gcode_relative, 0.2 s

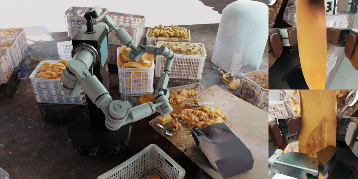R 545 -77 567, 14 69 -71, -29 -65 -70, 55. L 472 -104 542, -22 -69 -69, -21 -66 72, 27. Camera 456 -1499 1675, -9 82 -56, 99 10 0

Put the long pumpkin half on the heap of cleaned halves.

T1 G91 G1 X-0.8 Y-1.0 Z-1.6 A-0.3 B-0.3 C0.4 S30.2
T2 G91 G1 X-1.0 Y-3.3 Z-2.0 A0.2 B-0.1 C-0.1 S27.6
